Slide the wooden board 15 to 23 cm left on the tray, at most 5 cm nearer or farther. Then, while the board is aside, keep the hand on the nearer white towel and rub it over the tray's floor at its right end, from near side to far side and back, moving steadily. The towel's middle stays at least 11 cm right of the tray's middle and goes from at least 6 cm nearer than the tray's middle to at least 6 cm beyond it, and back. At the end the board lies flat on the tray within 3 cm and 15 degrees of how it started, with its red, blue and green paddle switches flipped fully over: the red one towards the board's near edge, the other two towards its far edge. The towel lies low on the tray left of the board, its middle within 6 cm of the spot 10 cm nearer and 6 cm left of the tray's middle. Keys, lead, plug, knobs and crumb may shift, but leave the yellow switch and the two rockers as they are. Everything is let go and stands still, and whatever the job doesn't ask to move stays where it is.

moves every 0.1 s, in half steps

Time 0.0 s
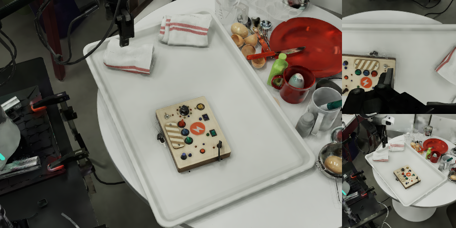C557 R468690428490600497459499591084e367589387

R510510492500490500500
R521520481502480500500
R540536465502466498500
R555550451503454497500
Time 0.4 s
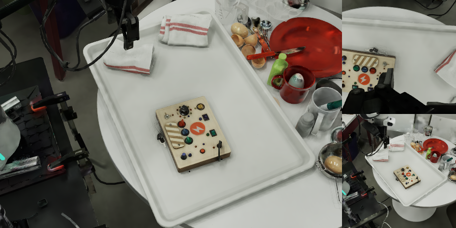C557 R470692426491600497450498587084e369589387

R563560442503446497500
R565564441502442498500
R567564441502442498500
R568564443501440496500
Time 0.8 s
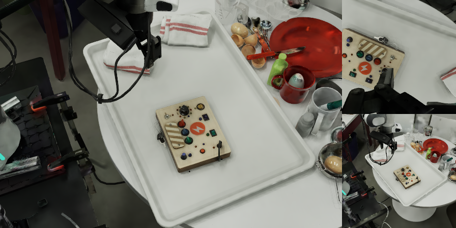C557 R479701418492600497429497570084e377588388

R568562445501440496500
R570558444501440496500
R572556444501440496500
R574556443501440496500
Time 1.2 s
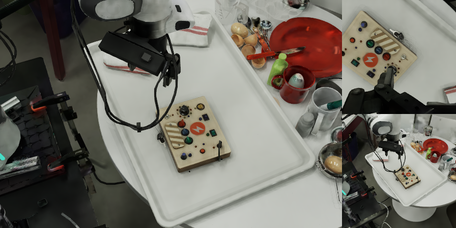C557 R487710410495600497412497547084e387588390

R574556443502440498500
R574558445502440498500
R577558447503440497500
R577560451503440497500
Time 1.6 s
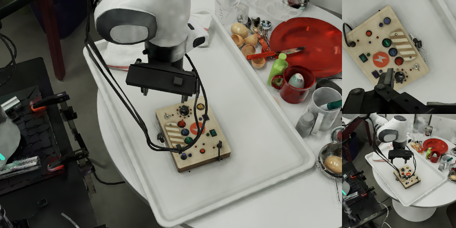C557 R496718401497600497402497519084e398589393

R577560451503442497500
R574558452503444497500
R559544461503458497500
R554536464503464497500
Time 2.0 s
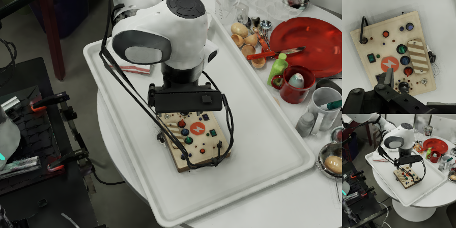C557 R504726395497600498400497493084e409592396

R548530467503468495500
R545526470503470495500
R539522473503474495500
R532516479502480498500
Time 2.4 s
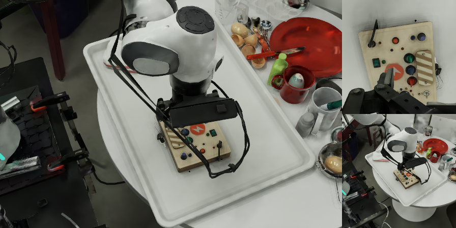C557 R508730391498600499402498479084e415594398

R529514484502484498500
R526512488503486497500
R525510491503486497500
R524510489503488495500
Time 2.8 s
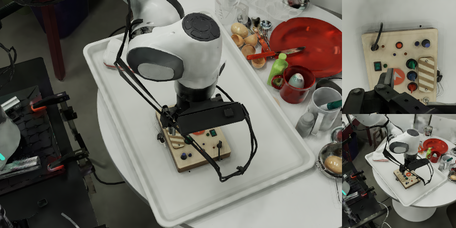C557 R511732389498600499404498473084e418596398

R524510489503488495500
R523510491503488495500
R519506494503492497500
R516504497503494497500
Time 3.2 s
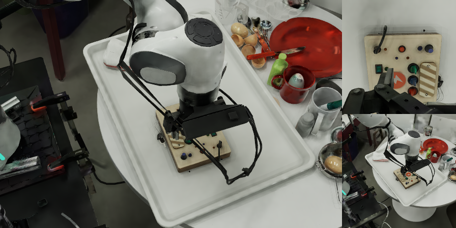C557 R512734387499600499405498468084e420597398

R514500499
R511500502
R511498502
R509498502
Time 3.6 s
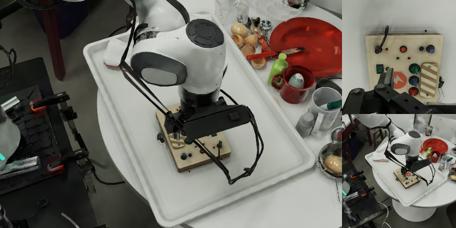C557 R513734388499600500406499467084e420597398

R508498500
R506500499
hold
hold
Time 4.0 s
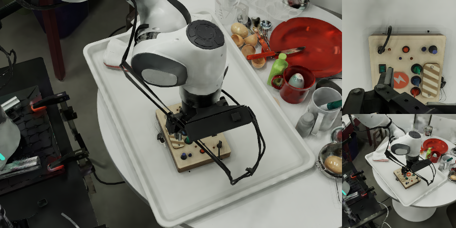C557 R514734387500600500406500467084e420597398

hold
hold
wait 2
R501512487498502500466
R503524477498502500466
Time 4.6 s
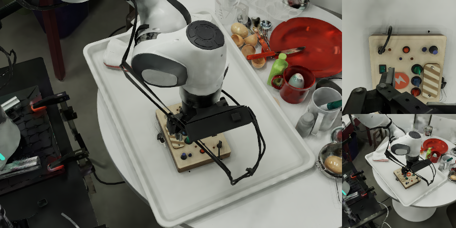C557 R514734387500600500406500467077e421598398

R507546458500502500469
R511564445500500500479
R515576435500500500488
R513560454
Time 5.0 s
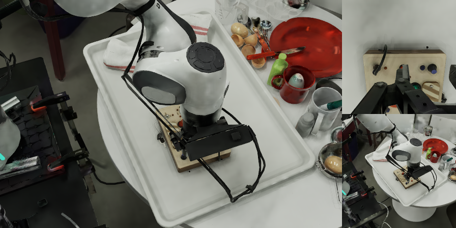C557 R515742379500600501405501468051e427601397

R512566469
R512572481
R511574485
R508586490
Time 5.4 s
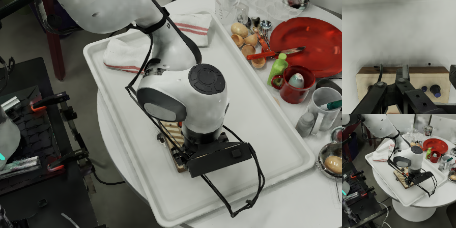C557 R515752376500600500405501468051e434606397

R505594493
R506574499
R498552521
R493530544
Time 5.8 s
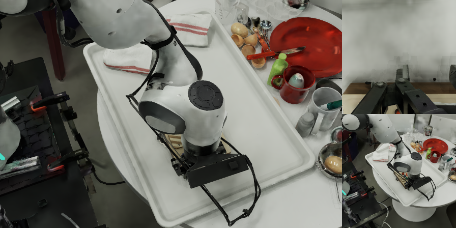C557 R515764376500600500405500467051e441612397

R489510572
R484500589
R481496582
R474494589
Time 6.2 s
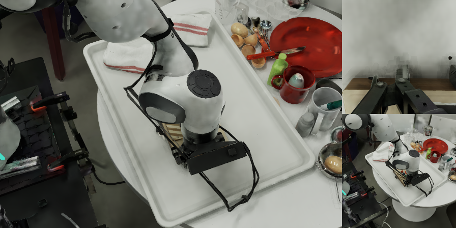C557 R515766387500600501406501466051e441613400

R471492594
R472488582
R469486586
R468484591
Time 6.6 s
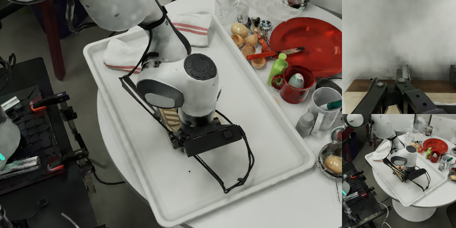C557 R514767399500600501406501466051e441613405

R470482578
R467482585
R466482589
R469482576
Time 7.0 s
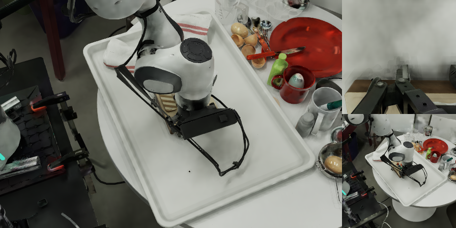C557 R512767411500600501406501467051e439613410

R468482578
R468480578
R475470546
R483460516
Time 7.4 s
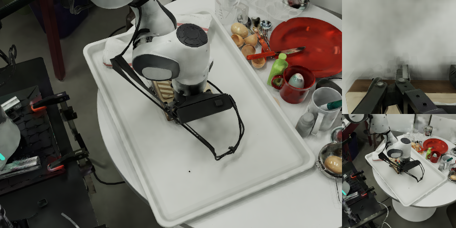C557 R510767421500600501406501467051e438612413

R488430490
R487400478
R482364481497494503500
R473336489497488505500
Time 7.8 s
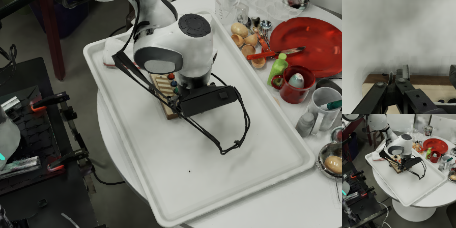C557 R513756419502600501406502465051e432607411

R455344512497480505534
R437364532497474505534
R419412550497470505531
R407452563497466505522
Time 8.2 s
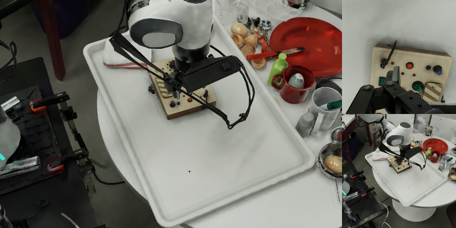C557 R510738425502600502412502453075e421598407

R404480570495464505514
R424492547495472503505
R430494546497472503500
R432494547496470501500
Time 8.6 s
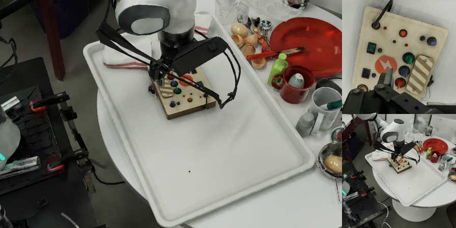C557 R500738435500600501419500441084e416596408

R428492556498466498500
R438492546498472498500
R435492551498472498500
R436492553498470498500
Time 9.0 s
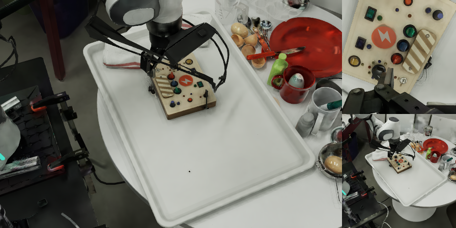C557 R493739444499600501428500430084e414596410

R431492560497466497500
R443492547497472497500
R439492548497470497500
R439492550497468497500
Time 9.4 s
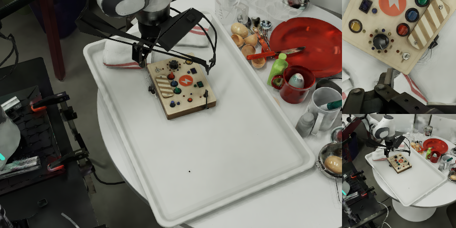C557 R486740454499600501439500421084e412595412

R434494557497466497500
R444492545497472497500
R443494547497470497500
R441494549497468497500
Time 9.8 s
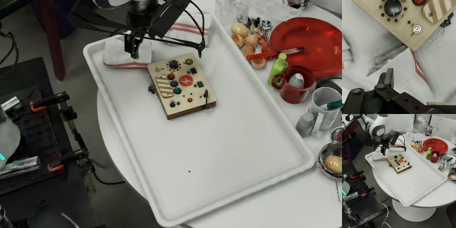C557 R478741464499600501451500413084e410595414

R439496552497468497500
R448496542497474497500
R457510530497476497500
R467520519497478497500
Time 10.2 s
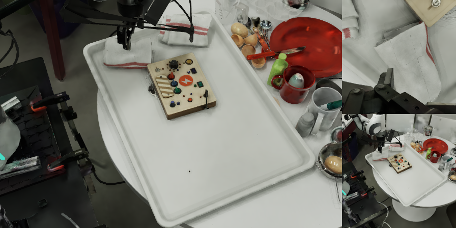C557 R471741472499600501463500407084e409595416

R474528512498478498500
R478532511498480498500
R483526508498484498500
R488524503498488498500
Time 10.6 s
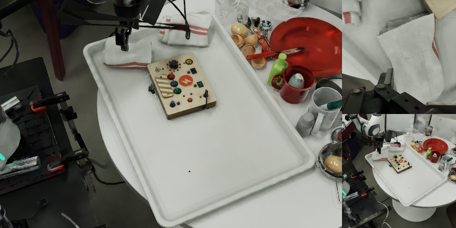C557 R469745475499600501470501405084e411596418

R492522500497488497500
R495520497497490497500
R495522497497490497500
R495522495498490498500
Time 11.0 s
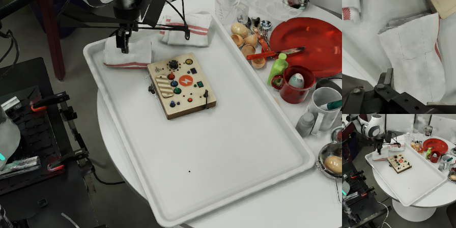C557 R468748475499600501473501404084e412598419

R495520497498490498500
R495514497498492498500
R497508497498494498500
R497504497497496497500
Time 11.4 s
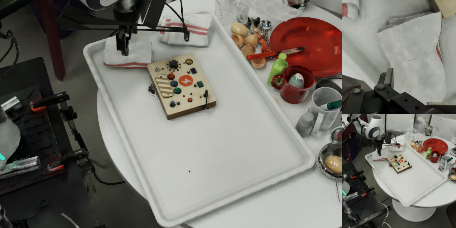C557 R468750475499600501476501403084e414598420

hold
R499500496
R497500495
R497500495
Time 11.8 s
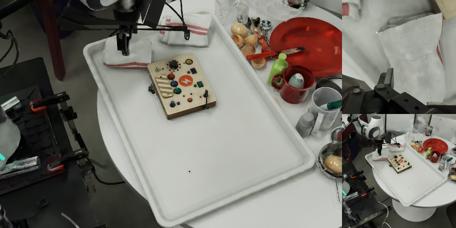C557 R468750475500600501478501403084e414598421

R497500497
R497500497
R497500497
R499500496
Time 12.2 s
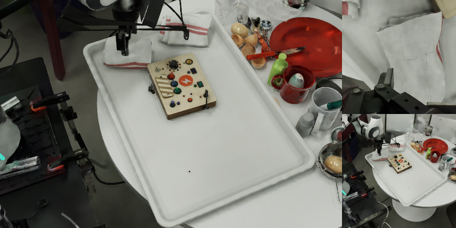C557 R468750475500600500477500403084e413598421

R499500496
hold
hold
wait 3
R497510505502486502500
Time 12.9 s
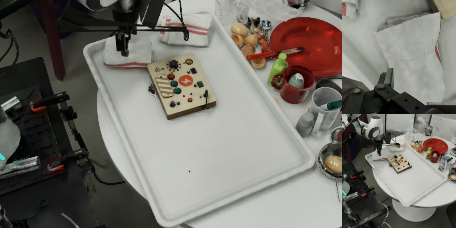C557 R468750474500600500477500403084e414599421

R492522510502474502500
R489540515504464501500
R487556517504458501500
R491572514504468501500
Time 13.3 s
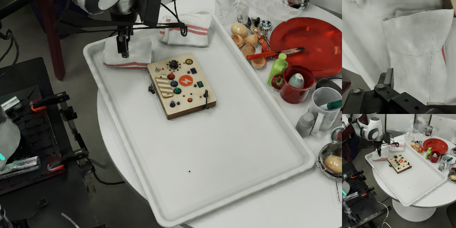C557 R466754476501600501492501400084e415600423

R496584509505478503500
R501582506505488503500
R505576505503492503500
R509554506503494503500
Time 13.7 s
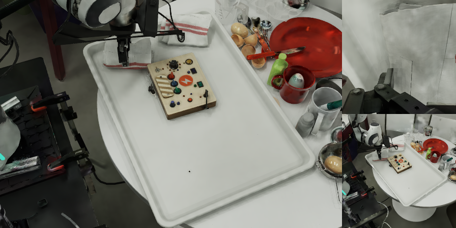C557 R465763476501600503497503400084e421605427

R509536506
R509522504
R506518501
R506518501501496504460
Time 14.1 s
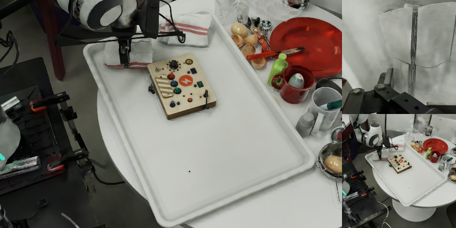C557 R465765477501600504498504400083e423607428

R504518499499498504460
R502516498498500502460
R500510500498500502460
R498512498498500502460
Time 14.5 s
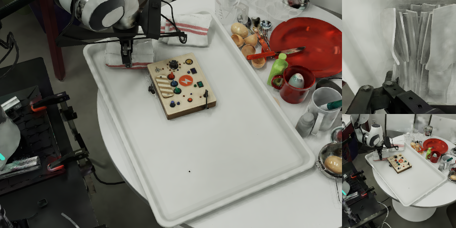C557 R466766477501600504499504400071e424607428

R498512498498500502460
R495512497498500502460
R495512497
R495514497
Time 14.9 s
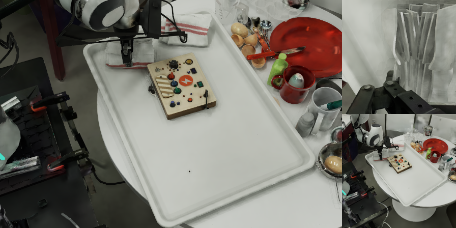C557 R467765477501600504498504400069e424607428

R493514497
R493516495497498503460
R491518496497498503460
R489518496497498503461
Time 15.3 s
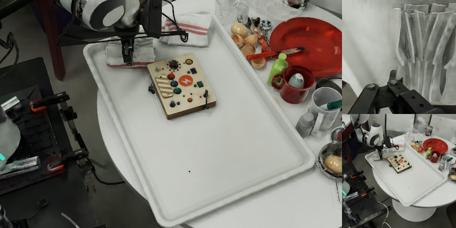C557 R467765477502600504499505400064e424607427

R489520496497500505462
R489520496497500505463
R487520497
R487522497
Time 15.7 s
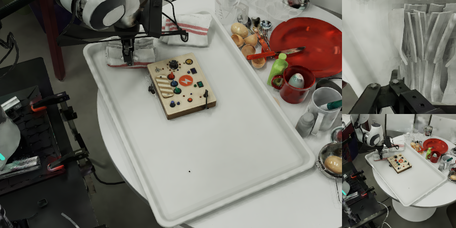C557 R467764477502600505499505400061e423607427

R487522497
R487522497
R487522497
R487522497
R487506497
R487490497495500505490
R487450497493500504490
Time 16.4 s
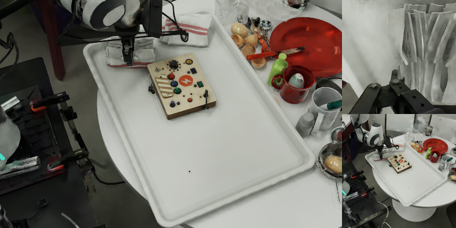C557 R467764477502600504499504400060e424607427

R487412497491500504490
R487398497492500502490
R489390496494500501490
R489412494
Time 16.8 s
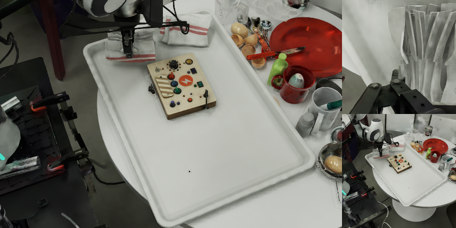C557 R468755478500600501500501400059e419602424

R486440491
R483462489
R481474490
R484478491
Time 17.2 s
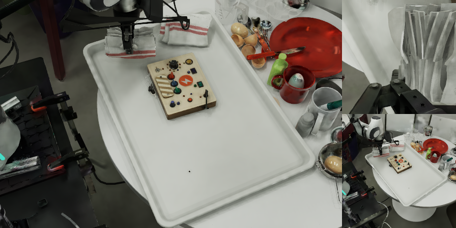C557 R468752478500600500500500400059e416600422

R484476493
R487476495
R489478498
R494486499
